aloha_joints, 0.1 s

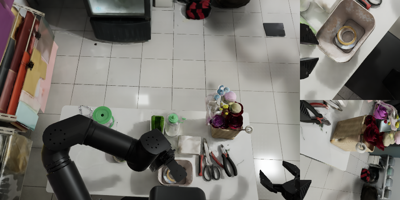R joints 42 -8 -62 -141 -14 40 67, 270 -452 158, 76 29 -58, 37 -93 2, 108. L joints 59 152 72 -139 39 50 -60, 248 37 194, -1 3 -100, -61 79 3, 27. Camera 70 51 1262, 41 3 -91, 3 -100 -2
[1.037, 2.658, 1.250, -2.434, 0.677, 0.875, -1.054, 0.25, 0.741, -0.132, -1.081, -2.457, -0.241, 0.690, 1.174, 1.00]

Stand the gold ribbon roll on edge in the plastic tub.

[1.094, 2.817, 1.281, -2.333, 0.644, 0.836, -1.039, 0.24, 0.741, -0.132, -1.081, -2.457, -0.241, 0.690, 1.174, 1.00]
